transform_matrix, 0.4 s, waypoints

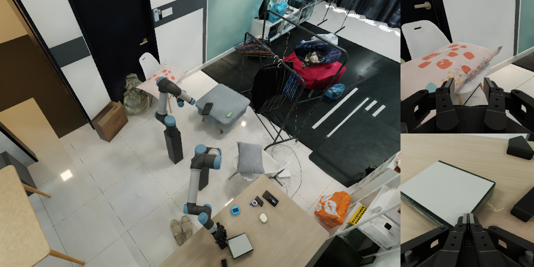R -411 -1015 815, 18 -77 -61, -97 -23 1, 1. L 389 633 700, 46 85 -25, 85 -50 -17, 43. Camera -817 -1176 2728, 39 45 -80, 75 -66 0
right matrix: 0.145 -0.973 0.177 -0.411 -0.597 -0.229 -0.769 -1.015 0.789 0.006 -0.614 0.815; gripper: 0.001
left matrix: 0.267 0.848 0.458 0.389 0.132 -0.503 0.854 0.633 0.955 -0.168 -0.247 0.700; gripper: 0.043

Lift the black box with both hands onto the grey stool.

right matrix: 0.142 -0.972 0.186 -0.408 -0.601 -0.234 -0.764 -1.017 0.786 -0.004 -0.618 0.791
left matrix: 0.267 0.848 0.459 0.388 0.132 -0.504 0.854 0.633 0.955 -0.167 -0.247 0.700
